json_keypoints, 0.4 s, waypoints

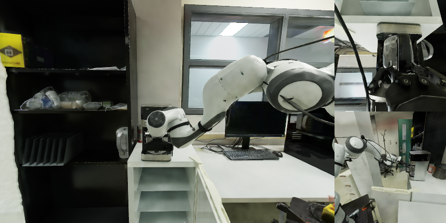R 798 166 171, 69 -52 -50, 61 79 0, 60. Camera 150 648 443, 75 -65 -14, -66 -76 1
{"arm": {"points": [715.5, 229.2, 230.9, 773.6, 134.3, 170.6, 822.4, 198.2, 170.7]}}

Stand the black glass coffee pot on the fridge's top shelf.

{"arm": {"points": [716.9, 230.9, 230.7, 776.2, 137.7, 170.4, 822.5, 198.1, 170.6]}}
